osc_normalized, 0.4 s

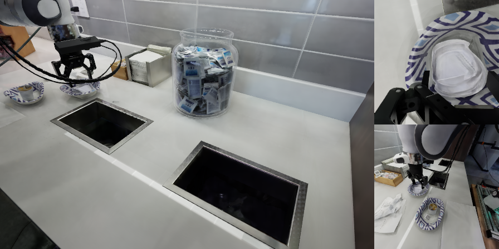R 588 162 44, 1 -1 -100, -99 16 -1, 75. Camera 233 -598 389, 66 45 -60, 58 -82 1

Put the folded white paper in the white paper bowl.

[-0.132, -0.037, 0.393, 0.000, 0.000, 0.000, -0.72]
